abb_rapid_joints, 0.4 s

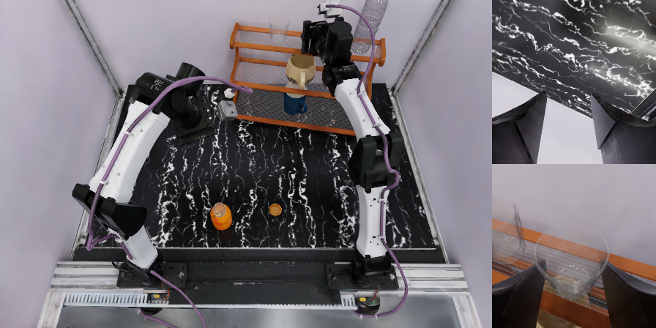R joints 11 131 128 0 0 0, 667 -178 342, 98 18 -4, 19 -98 0, 61. L joints -27 99 120 -88 -2 48, 319 179 305, 36 -15 -92, -91 -29 -31, 50. Camera -168 9 967, 50 2 -86, 1 -100 -2
T_ROB_R: MoveAbsJ [10.8,130.6,128.1,-0.5,0.4,-0.5], vmax, fine, tool0;
T_ROB_R: g_MoveTo 61.0;
T_ROB_L: MoveAbsJ [-27.2,99.5,120.5,-88.3,-1.7,48.1], vmax, fine, tool0;
T_ROB_L: g_MoveTo 50.2;

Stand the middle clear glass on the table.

T_ROB_R: MoveAbsJ [10.9,131.5,139.0,-6.2,0.9,-0.2], vmax, fine, tool0;
T_ROB_R: g_MoveTo 29.9;
T_ROB_L: g_MoveTo 50.5;
